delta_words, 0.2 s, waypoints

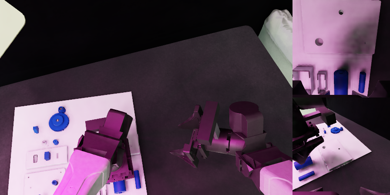R 93 661 217, -86 42 30, 33 0 94, 73. L -70 710 122, 0 99 13, 98 -2 19, 44. Camera 769, 1 89 46, 100 -1 0

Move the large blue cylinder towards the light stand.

R right 0 tipaway 0 open 1 L down 8 tipaway 0 close 1
